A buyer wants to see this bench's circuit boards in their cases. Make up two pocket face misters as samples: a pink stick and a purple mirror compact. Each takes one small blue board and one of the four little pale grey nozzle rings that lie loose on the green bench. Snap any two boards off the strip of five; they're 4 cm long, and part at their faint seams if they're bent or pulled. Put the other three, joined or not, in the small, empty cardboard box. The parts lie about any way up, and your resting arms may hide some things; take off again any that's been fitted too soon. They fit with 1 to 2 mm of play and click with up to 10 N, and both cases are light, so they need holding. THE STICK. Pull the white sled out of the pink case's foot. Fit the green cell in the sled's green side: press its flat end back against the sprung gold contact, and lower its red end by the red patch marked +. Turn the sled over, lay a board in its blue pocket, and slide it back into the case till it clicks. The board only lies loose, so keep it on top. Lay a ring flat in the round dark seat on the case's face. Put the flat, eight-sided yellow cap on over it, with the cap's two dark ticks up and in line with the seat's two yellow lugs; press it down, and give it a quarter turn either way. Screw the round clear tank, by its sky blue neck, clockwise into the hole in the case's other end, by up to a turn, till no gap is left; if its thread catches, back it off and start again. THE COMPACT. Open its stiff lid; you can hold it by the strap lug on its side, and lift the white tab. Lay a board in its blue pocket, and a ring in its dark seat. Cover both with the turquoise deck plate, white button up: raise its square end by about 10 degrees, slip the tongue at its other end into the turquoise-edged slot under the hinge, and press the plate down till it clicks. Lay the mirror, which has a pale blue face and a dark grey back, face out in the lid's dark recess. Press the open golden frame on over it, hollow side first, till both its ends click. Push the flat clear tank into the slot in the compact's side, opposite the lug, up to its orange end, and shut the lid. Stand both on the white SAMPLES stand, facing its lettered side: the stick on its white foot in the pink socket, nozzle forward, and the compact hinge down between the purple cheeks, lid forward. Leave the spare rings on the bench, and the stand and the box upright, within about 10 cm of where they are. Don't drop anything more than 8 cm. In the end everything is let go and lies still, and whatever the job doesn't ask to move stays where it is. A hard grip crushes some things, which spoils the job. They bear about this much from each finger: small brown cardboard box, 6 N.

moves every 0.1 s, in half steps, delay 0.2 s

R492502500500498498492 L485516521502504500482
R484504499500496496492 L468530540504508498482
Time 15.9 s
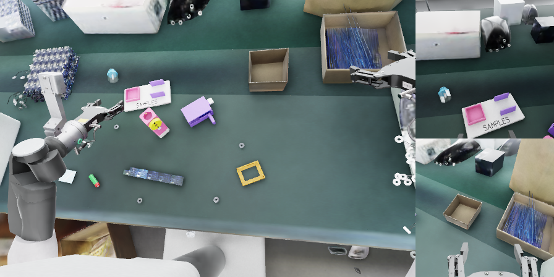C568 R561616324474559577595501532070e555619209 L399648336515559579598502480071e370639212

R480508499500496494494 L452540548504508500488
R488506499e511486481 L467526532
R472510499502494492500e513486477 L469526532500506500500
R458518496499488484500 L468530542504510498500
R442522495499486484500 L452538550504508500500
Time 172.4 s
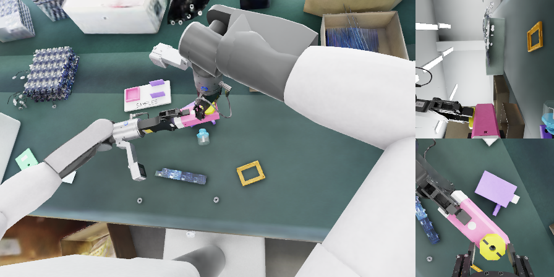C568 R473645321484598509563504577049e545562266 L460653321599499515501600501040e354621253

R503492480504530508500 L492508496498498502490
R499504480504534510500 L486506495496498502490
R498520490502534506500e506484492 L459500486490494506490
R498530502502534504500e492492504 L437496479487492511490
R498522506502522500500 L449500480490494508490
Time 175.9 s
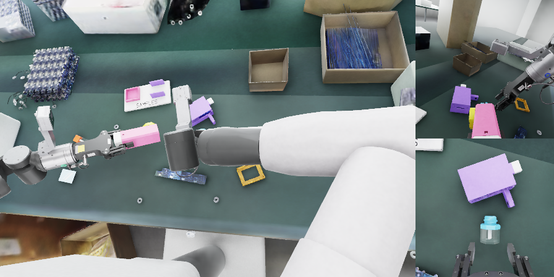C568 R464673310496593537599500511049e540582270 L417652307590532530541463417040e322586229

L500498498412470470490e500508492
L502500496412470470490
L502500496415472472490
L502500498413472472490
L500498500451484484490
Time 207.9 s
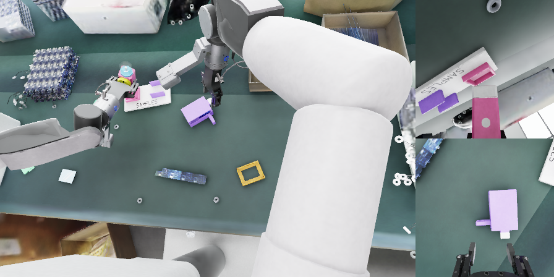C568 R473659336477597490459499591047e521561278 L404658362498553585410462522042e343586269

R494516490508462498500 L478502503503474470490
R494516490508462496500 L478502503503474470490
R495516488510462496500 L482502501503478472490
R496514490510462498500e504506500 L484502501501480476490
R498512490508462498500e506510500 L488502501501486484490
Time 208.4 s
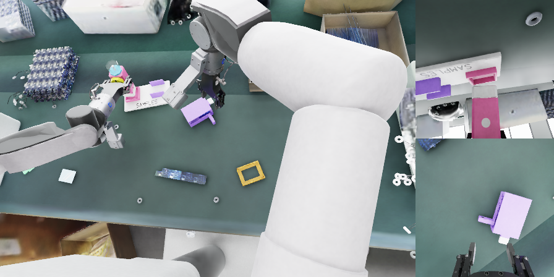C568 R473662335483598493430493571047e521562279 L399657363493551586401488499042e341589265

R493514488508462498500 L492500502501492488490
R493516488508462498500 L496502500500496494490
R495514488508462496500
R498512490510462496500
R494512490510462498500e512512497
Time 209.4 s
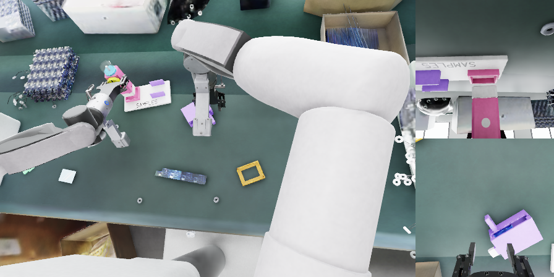C568 R472667332492600504401491508047e523563278 L396658363491551585400499490042e340591264

R495514486508462496500
R497512488508464498500e516514495
R497512486506466498500e518516495
R495512488504478500500
R495512488504478500500
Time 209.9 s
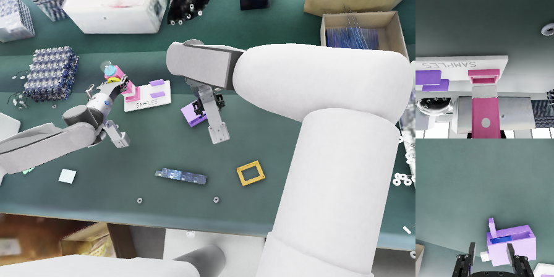C568 R471670331494599510404497473047e524564278 L396658363491551585400499490042e340591264

R496512490506474498500
R497510488502480498500
R497508488500486498500
R502506494500492498500
R500506492
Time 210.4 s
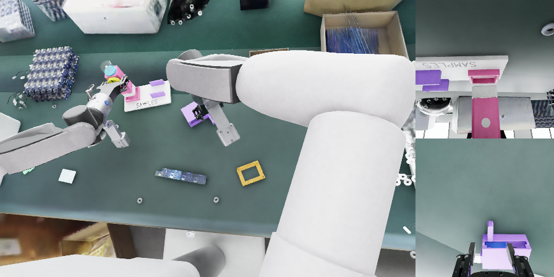C568 R471672330493599514411500455047e526565277 L396658363491551585400499490042e340591264

R500504494
R500504494
R500504494
R500504494
R500504496
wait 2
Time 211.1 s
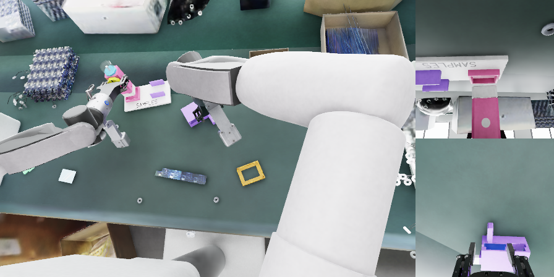C568 R471673329493599513412500453047e526565277 L396658363491551585400499490042e340591264

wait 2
L500504500
L500506498
L500510498
L498512500
L498516500
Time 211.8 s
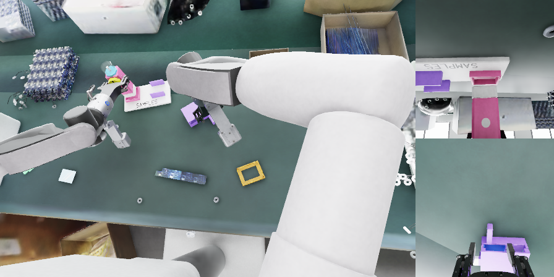C568 R471673329493599513412500453047e526565277 L397658363491552585400500490042e340591264

L496516498
L496516498
L496514500
L498514500
L498514500
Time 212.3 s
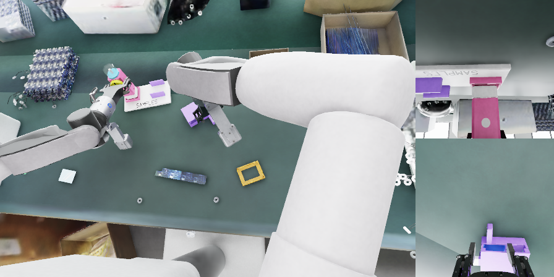C568 R471673329493599513412500453047e526565277 L397661362492552585400500490042e341592264

L496514500
L498516498
L498512498
L498508500
L498506500
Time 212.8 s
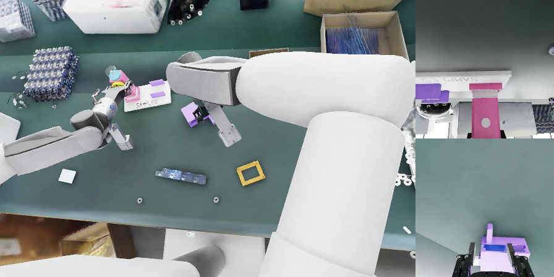C568 R471673329493599513412500453047e526565277 L397664363491551585400500490042e342593264

L498504500
hold
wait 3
L498502500500500500517
L500502500500500500517
L498502498500500500514
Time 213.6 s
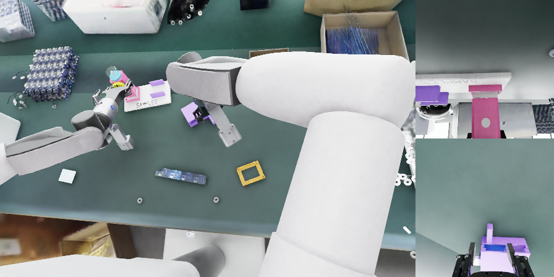C568 R471673329493599513412500453047e526565277 L397664363491551585400500490043e342594265

hold
hold
hold
hold
hold
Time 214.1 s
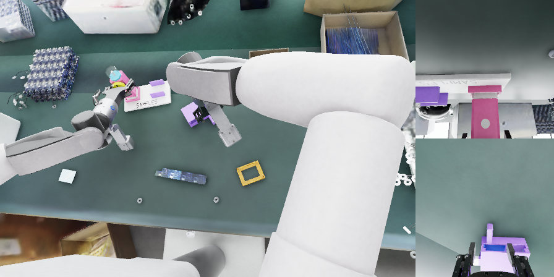C568 R471673329493599513412500453047e526565277 L397665363491551585400500490058e342594265

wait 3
R500504502500500500482
R500508502500500502482
R500512500500502500488
R500508500
R498508502
R498510502
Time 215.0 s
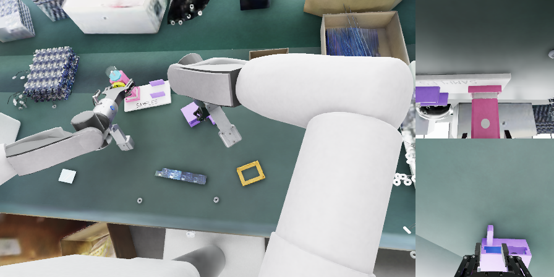C568 R471674329493599513412500453030e526566278 L397665363491551585400500490058e342594264

R498512502
R498512502
R498512504
R498512502
R498512502
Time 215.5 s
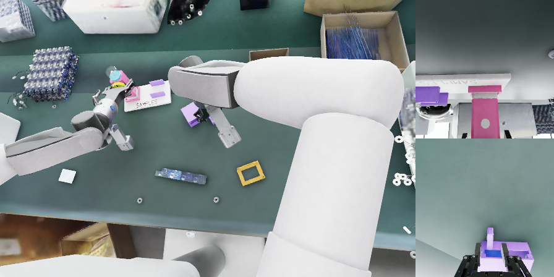C568 R470677330493599513411500454030e525568278 L397665363491551585400500490058e342594264

R498510502
R500510502
R498510502
R498512502
R498512502
